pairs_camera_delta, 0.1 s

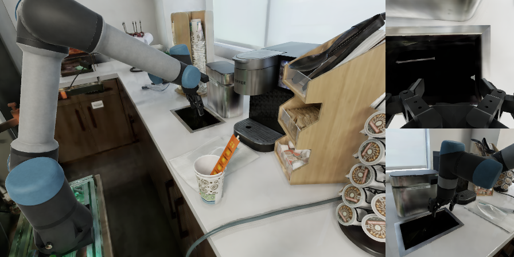R 22 -86 1021, 27 79 55, 40 42 -81, 85. Camera 497, -9 -86 -50

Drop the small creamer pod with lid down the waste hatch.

position x=+0 y=+0 z=+0 grip=+1
